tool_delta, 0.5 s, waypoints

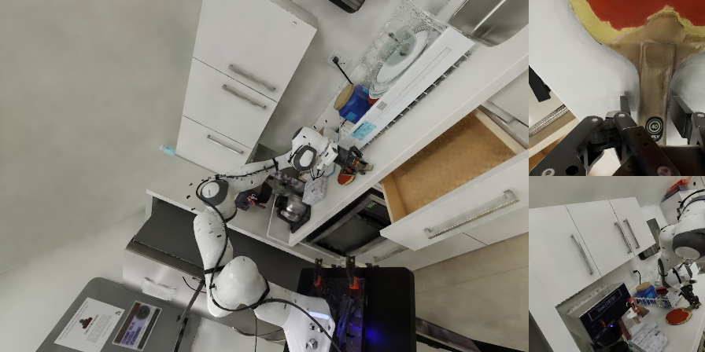R -67 530 900, -1 100 -1, 88 1 47, 43. Camera 544, -31 16 94, 45 89 0

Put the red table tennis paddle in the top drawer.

R500500489499501499457
